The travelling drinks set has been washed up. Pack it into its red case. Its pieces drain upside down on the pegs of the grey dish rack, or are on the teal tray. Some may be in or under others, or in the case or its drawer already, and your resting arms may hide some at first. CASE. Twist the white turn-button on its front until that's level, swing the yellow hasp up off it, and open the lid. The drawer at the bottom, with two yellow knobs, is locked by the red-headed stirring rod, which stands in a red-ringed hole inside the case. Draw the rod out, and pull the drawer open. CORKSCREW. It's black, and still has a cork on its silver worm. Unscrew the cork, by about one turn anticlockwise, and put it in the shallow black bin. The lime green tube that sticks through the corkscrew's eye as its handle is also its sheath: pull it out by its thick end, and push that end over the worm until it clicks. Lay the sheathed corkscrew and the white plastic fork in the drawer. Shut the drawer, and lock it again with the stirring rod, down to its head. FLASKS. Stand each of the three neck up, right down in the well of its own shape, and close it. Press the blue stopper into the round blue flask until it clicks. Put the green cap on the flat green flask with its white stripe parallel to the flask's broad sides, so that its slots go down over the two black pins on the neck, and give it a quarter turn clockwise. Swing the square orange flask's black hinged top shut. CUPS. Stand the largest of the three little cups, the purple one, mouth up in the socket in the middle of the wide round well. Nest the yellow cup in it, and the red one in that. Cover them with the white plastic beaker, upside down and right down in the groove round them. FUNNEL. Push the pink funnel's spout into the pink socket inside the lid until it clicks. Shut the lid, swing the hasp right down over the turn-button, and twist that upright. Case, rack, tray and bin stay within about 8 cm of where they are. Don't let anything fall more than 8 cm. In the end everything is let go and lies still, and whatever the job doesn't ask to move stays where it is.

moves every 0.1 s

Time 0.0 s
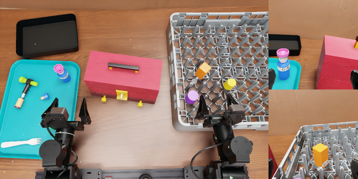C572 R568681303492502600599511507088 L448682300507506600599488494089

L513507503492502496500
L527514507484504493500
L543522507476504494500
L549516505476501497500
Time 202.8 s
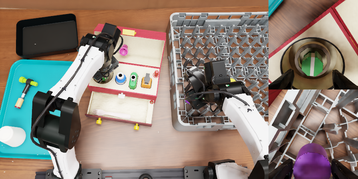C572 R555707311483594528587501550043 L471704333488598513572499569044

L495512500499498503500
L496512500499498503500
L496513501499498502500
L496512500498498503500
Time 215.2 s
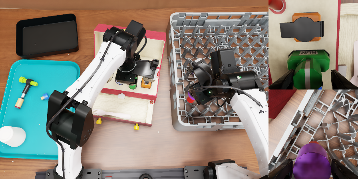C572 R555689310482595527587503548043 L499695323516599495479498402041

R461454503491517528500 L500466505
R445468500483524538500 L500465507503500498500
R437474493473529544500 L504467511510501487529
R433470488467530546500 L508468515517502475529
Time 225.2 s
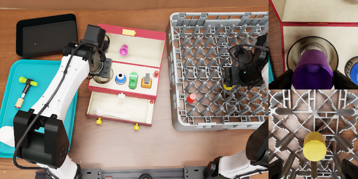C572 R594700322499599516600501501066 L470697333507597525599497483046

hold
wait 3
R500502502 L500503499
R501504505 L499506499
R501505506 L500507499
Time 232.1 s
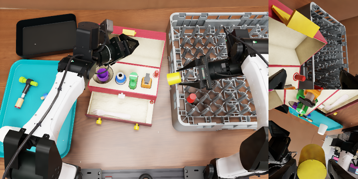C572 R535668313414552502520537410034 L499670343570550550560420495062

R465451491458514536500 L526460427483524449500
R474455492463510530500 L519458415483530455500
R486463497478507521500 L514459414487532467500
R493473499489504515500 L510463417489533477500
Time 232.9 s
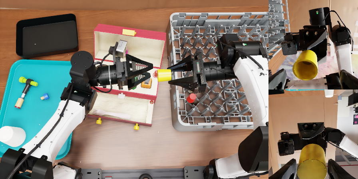C572 R525657310402522498501494400034 L513652312599501510501400500062

R499488501504501505500 L502506493496502500500
R499490501504501503500 L499504494
R500494500 L499504494
L499504494
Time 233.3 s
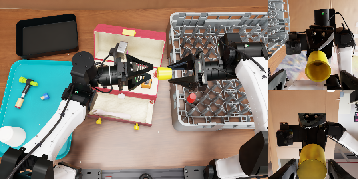C572 R525653310402518500500498400034 L513653312600501510501400503062

R501502501 L499502494
R501502501 L500499495
R501502501 L500498496
R501502501 L500496496
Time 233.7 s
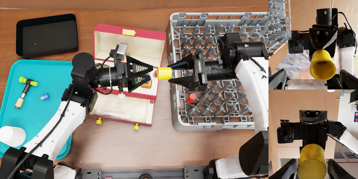C572 R525653310402518500500498400034 L513655311600501510501400503062

R501502501 L500497497
R500502501 L500497497
R500502501 L500498499
R500502501
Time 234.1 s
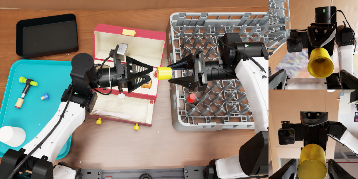C572 R525653310402518500500498400034 L513654311600501509501400503062

R500502501
R500502501
R500502501
R500502501
R500502501
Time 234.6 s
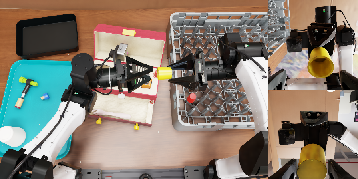C572 R525653310402518500500498400034 L513654311600501509501400503062

hold
hold
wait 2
L503498499
L505497499501501499500
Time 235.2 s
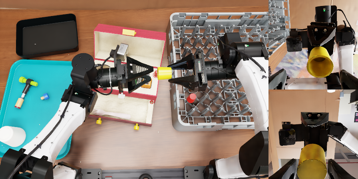C572 R525654310402518500500498400034 L513654310600501508501400502062

L505496499
L505496501
L507497502498499499500
L506496503
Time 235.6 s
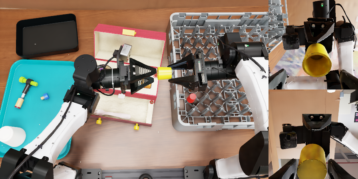C572 R525654310402518500500498400034 L515652308600499506499400501062

L507497505
L507498506499497499500
L507497507
L507499508499497500500
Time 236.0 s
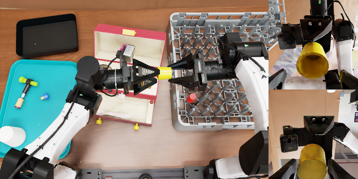C572 R525654311402518500500498400034 L517651307600498505498400500062

L508500509498497500500
L508500510499497500500
L505500511499497500500
L503499511499497500500
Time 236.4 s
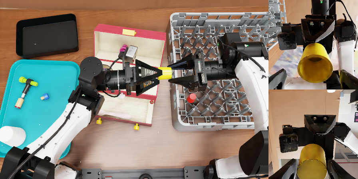C572 R525654311402518500500498400034 L519652307600499505499400501062

L502498510
L502498510
L502498510
L502498508
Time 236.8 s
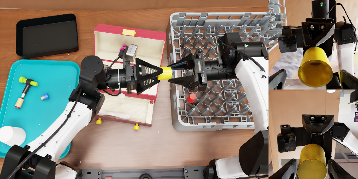C572 R525654311402518500500498400034 L519652309600499507499400502062

L501497505
L500498503
hold
hold
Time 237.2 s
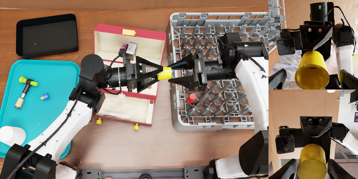C572 R525654311402518500500498400034 L520651310600499508498400501062

hold
L500501500500500500470
L500500500500500500470
L500500500500500500484
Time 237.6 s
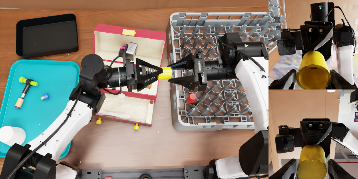C572 R525654311402518500500498400034 L520652310600499508498400502038

L500500500500500500494
L500500499500500500494
L500500500500500500494
L500500500500500500504
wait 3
R500500500500500500524
R500500500500500500524
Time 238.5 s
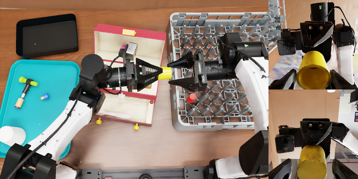C572 R525654311402518500500498400051 L520652310600499508498400502038

R500500499500500500513
hold
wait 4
R500516496501497490500 L482501496
R500532492500495479500 L464501493
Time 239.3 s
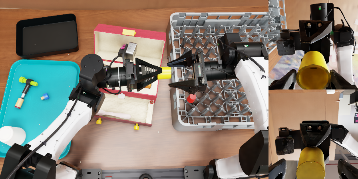C572 R525656310403522499501497400058 L518652311600499509498400502038

R504553488501492465500 L450502494500500501500
R509567485501490455500 L446502493500500501500
R521572486502490448500 L464502522502492506500
R531571487504490444500 L481503550504484511500
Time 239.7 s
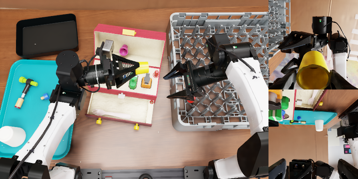C572 R526674305420559489511496401058 L503652316599503516502400508038

R543564493507491443500 L490500569513478521500
R551557498509492442500 L487500580520473531500
R559544505512493441500 L480507570524475543500
R564533510514493441500 L475511560525480551500
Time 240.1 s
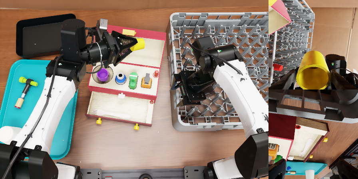C572 R538690303464592487521494402058 L500655337586533539532406510038

R565521516517494444500 L466519540522490557500
R564513520518495446500 L459525527517498560500
R549515515514497461500 L453539513508507560500
R535518510509498475500 L451548505501513559500
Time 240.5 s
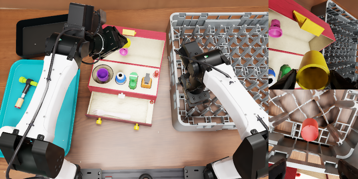C572 R552698307507600499525497403058 L489664341553574541579439508038

R522512504505500486500 L452558495492519555500
R514502502503500491500 L453563489485523551500
R509497503503500494500 L457557485483524543500
R507496503503500495500 L460549483482523536500
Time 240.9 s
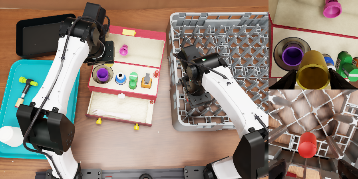C572 R555701307514599500525497403058 L476685335516598513599484497038

R505497502502500496500 L472538489489518524500
R505497502502500496500 L483532498496512514500
R504497502502499497500 L491521498499508507500
R502497501 L494517494497505505500
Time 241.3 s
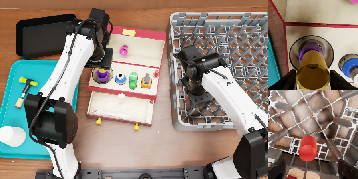C572 R556700308517599502525497403058 L471692335503600508599498486038

R501498500 L496511493497503503500
R500498500 L498509494497503502500
R500498500 L498509493497502502500
L498509493497502502500
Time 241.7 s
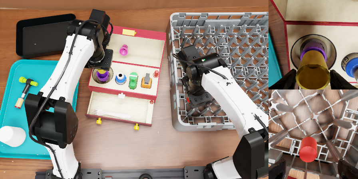C572 R556700308518598502526498403058 L470693334502600507599499485038

L499507495497502501500
L500504497
L500502498
L500502498
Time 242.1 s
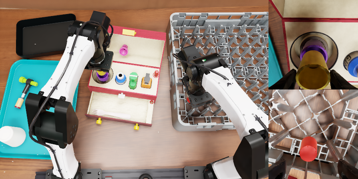C572 R556700308518598503526498403058 L470694333501600505599500483038

hold
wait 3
R500502502 L500501499501500499500
R501504503 L500500498503500499500
R501506505 L501497498505500498500
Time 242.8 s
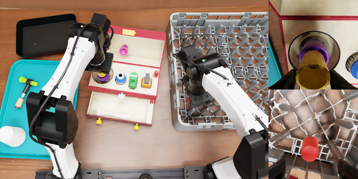C572 R556700309517598504526499403058 L470697333501600504599500483038

R503508504 L501494499505500498500
R504511504 L501490501506500498500
R505513503 L501489502506500498500
R505511502497502499500 L501488501505500498500
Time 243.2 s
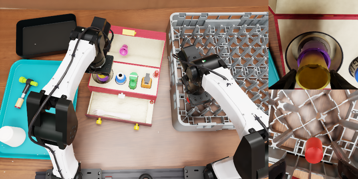C572 R556701310517598506527501404058 L470700332501600504599500483038

R505512501497502499500 L501489502505500499500
R505514501497502499500 L501491502505500499500
R506516500497502499500 L501492502505500499500
R505516500497502499500 L501493502505500498500
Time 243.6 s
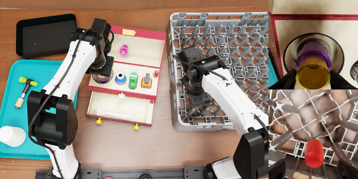C572 R556703310517598506527501404058 L470702332501600505599500483038

R503516499497501499500 L500493502505500498500
R502515499497501499500 L500493501505500499500
R502512499497501499500 L500492501504500499500
R502510500497501499500 L500493501503500499500
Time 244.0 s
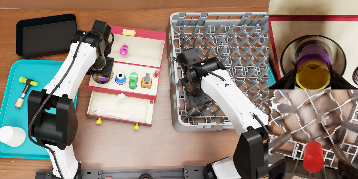C572 R556705310517598506527501404058 L470703332501600505599499483038

R502509500497501499500 L500496501
R502509500497501499500 L500498501
R503509500497501499500 L500501501502500499500
R503509500497501499500 L500503500501500500500
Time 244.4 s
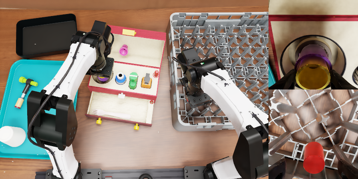C572 R556706310517598505527500404058 L470704332502600506599499483038

R502507500497501499500 L500503500
R500500500500500500500 L500500500
R500500500500500500500
hold
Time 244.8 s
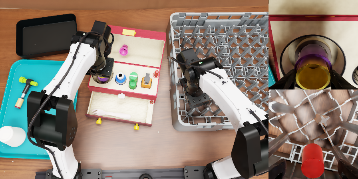C572 R556707310517598503527499404058 L470704332502600506599499483038

hold
R500499500500500500464
R500499500500500500464
R500499500500500500483
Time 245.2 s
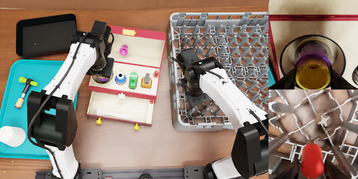C572 R556707310517598503527499404026 L470704332502600506599499483038

hold
hold
hold
R500499500500500500506
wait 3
R500485504502501501500 L500500500500500500514
R499471508503501501500 L500500500500500500514
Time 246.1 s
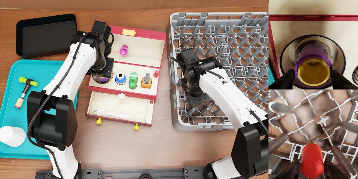C572 R557706309518598503527498404026 L470704332502600506599499483046

R499451509505501502500 L500500501500500500509
R499439509507501503500
R484439511514500513500 L500485503501500500500
R468443514521499522500 L501471505503500499500
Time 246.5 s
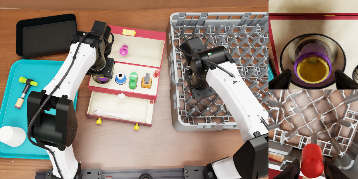C572 R555691311514599508526504403026 L470703332501600505599499483050

R448460507523497534500 L502462508504500499500
R434473503525494543500 L502459510505500499500
R428475489522488548500 L509465506508492489500
R426472478519482548500 L516472503511485480500
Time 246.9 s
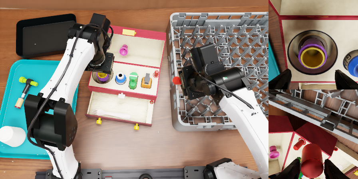C572 R538680316473587542521547414026 L471695333504600508599497484050

R429460469520476547500 L523465498514478467500
R433453459521471546500 L527453494515473458500
R443451444521466542500 L529441489513473451500
R450451433521462539500 L533438482509477447500
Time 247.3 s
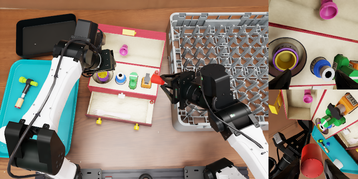C572 R520665309429547552510580441026 L479684333536587532592461503050

R462457421522459533500 L534436470505484443500
R472462415523458529500 L533434461502490441500
R481478425518463520500 L528435447499498443500
R487492438511469513500 L526436437497505445500
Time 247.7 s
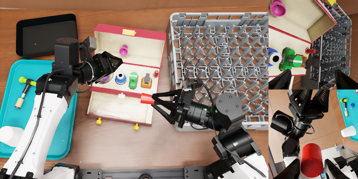C572 R512653289406510532500595470026 L487667324572552547557418504050

R491502459504479506500 L521445426494514451500
R494502474500486503500 L517453419492520456500
R496499484500491502500 L511467414491525464500
R497498487501493501500 L508477410491528471500
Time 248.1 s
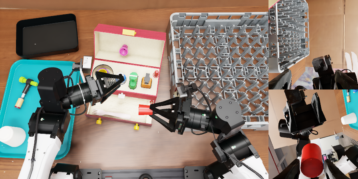C572 R510654284403506522500596471026 L491654302593515535517402496050

R498499489500494501500 L508489418490529479500
R498499490501495501500 L510498427489528486500
R498499492501496501500 L516502452490520492500
R499499495 L522501471493512496500
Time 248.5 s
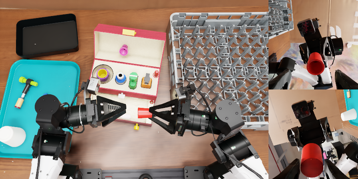C572 R510653282402506518500596472026 L495654283599501511501400498050

R500499498 L517498486494506498500
L507498495496501499500
L500497500
L500497500
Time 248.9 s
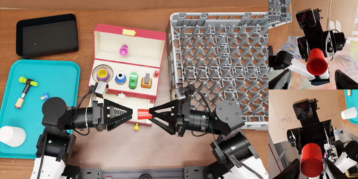C572 R510653281402505516500596472026 L498654281600501507501400502050

L500497499
L500497499
L499497499
L499498499
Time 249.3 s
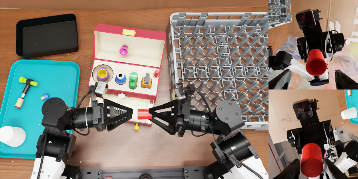C572 R510653281402505516500596472026 L498653281600501508500400502050

L500498499
hold
L501497500502500500500
L503494500503500501500
L504492500504501501500
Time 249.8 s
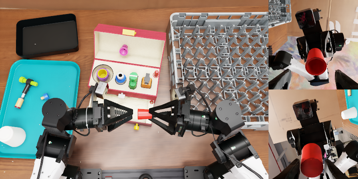C572 R510653281402505516500596472026 L499654280600501508501400503050

L505488501506501501500
L504485502508500500500
L505485502507500500500
L507488502506501501500
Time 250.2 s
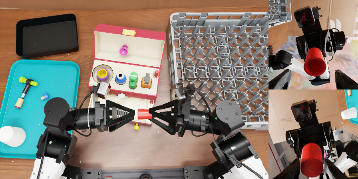C572 R510653281402505516500596472026 L500653280600501507501400501050

L506488502505501501500
L506488503506500500500
L507489503505500500500
L507490503504500500500
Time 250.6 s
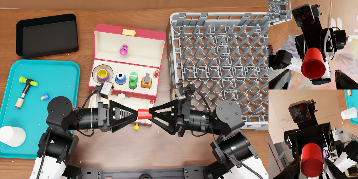C572 R510653281402505516500596472026 L502653279600502505502400500050

L506491504504499500500
L505493504503499500500
L505495503502499500500
L505497503501499500500
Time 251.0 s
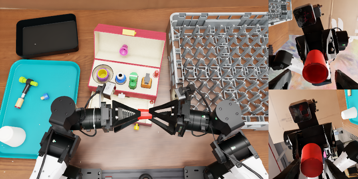C572 R510653281402505516500596472026 L504653279600503505503400501050

L504497503
L502497503
L501497503
L501497503
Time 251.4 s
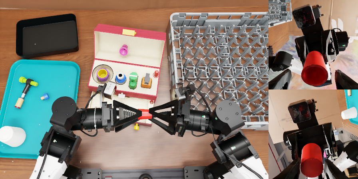C572 R510653281402505516500596472026 L504653279600503506503400500050

L501497502
L501497502
L501496502
L501496501
